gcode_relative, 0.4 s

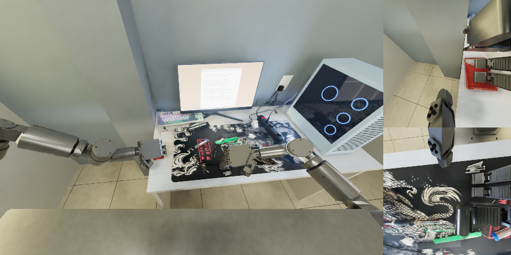R 388 -244 37, 4 -28 -96, -59 -78 21, 59, tips -61 -58 142, -74 -124 140, -51 -144 139, -5 -90 65. L 455 232 36, 11 56 -82, 82 -52 -24, 67, tips -60 74 136, -70 147 128, -48 174 130, -11 105 32. Base. Camera 57 -1 695, 69 -1 -72, 0 -100 1

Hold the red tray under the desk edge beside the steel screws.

T1 G91 G1 X0.0 Y0.0 Z0.0 A0.0 B0.0 C0.0 S61.1
T2 G91 G1 X0.8 Y-0.5 Z-1.0 A0.1 B-0.1 C0.2 S69.9
T2 M100 (index) 0.5 -1.1 -0.3
